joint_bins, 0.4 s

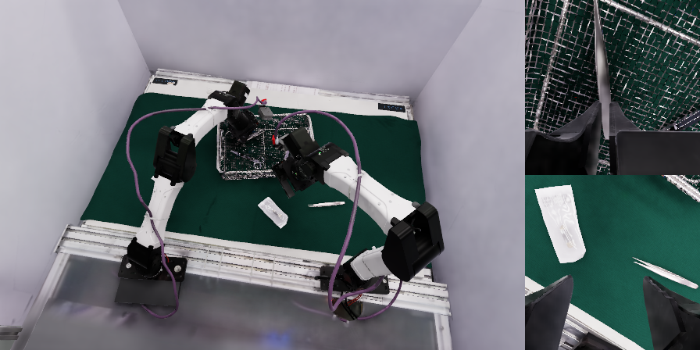R joints 38 83 67 -51 0 1, 242 -119 138, 31 23 -92, 60 -80 0, 62. L joints -23 145 129 -55 15 35, 491 70 24, 19 -36 -91, -87 -49 1, 8. Camera -159 -41 932, 48 3 -88, 6 -100 0

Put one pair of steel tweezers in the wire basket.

128 128 128 128 128 128 184 128 129 130 127 128 128 0
